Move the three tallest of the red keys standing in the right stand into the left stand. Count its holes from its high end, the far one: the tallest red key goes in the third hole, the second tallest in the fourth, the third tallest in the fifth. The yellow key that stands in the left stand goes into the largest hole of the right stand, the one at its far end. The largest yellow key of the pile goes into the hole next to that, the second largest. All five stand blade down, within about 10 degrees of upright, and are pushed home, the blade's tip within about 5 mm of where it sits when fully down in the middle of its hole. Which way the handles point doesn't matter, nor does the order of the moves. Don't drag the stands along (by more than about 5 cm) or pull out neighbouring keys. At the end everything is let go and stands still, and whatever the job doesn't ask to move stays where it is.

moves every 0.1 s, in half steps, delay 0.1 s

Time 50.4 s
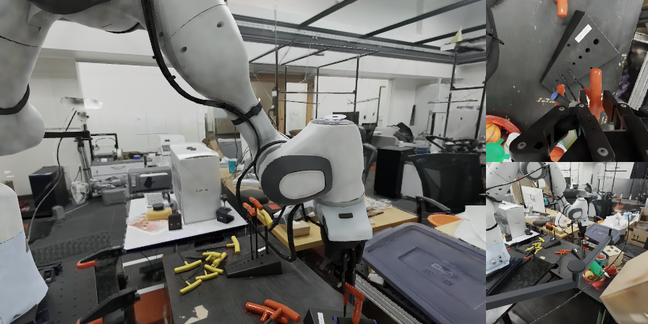C512 R554591359516598511581480555025e452456339

hold
hold
hold
hold
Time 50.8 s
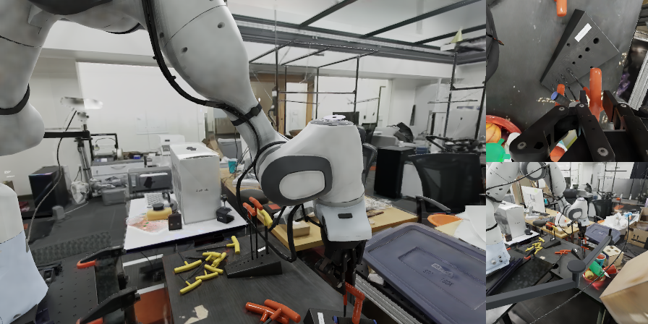C512 R554591359516598511581480555025e452456339

hold
R500498500500500500475
R500498500500500500475
R500498500500500500479
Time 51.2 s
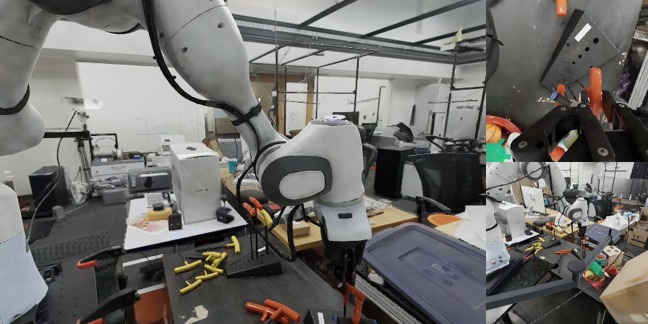C512 R554591359516598511582480554018e452456339

R497500499500500500487
R498500501500500500487
R498500501500500500487
R498500501
R497500499
R498500501
R498500501
R496482500
R491466500
R490444498
R488422499
